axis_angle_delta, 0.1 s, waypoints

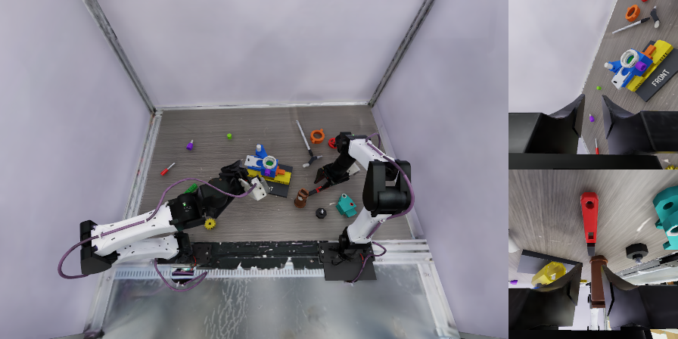R 256 -235 60, -12 23 -96, -90 -43 1, 34. L 216 70 291, 81 -54 -23, -48 -37 -80, 30. Camera -164 11 956, 49 2 -87, -1 -100 -3

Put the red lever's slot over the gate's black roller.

right position: 0.0 0.0 -0.1; rotation: -0.07 -0.67 0.74 0.8; gripper: 3.3
left position: 0.2 -0.5 0.0; rotation: 0.43 -0.45 0.78 0.5; gripper: 2.9
